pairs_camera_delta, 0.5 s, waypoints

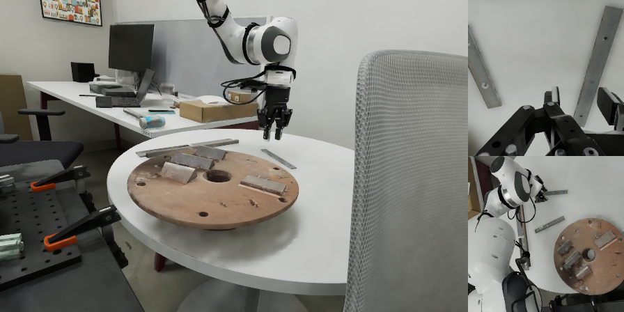R 125 -60 844, -7 95 29, 82 -11 57, 41. Camera 298, 9 -94 -34

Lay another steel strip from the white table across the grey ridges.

position x=+25 y=-7 z=+27 rotation rx=+2.0 ry=+8.9 rz=+4.1 grip=-1
